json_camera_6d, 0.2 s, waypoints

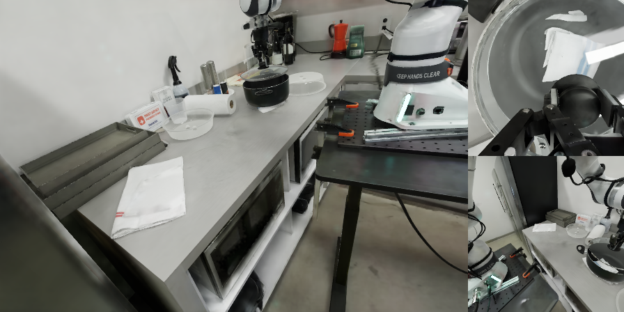R 152 -467 1161, 19 83 52, 61 32 -73, 46. Camera 472, -18 -82 -54
{"arm": {"position": [0.152, -0.467, 1.161], "rotation": [0.774, -0.451, 0.445, 0.605, 0.320, -0.729], "gripper": 0.046}}

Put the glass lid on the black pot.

{"arm": {"position": [0.159, -0.436, 1.179], "rotation": [0.770, -0.475, 0.425, 0.604, 0.330, -0.726], "gripper": 0.006}}
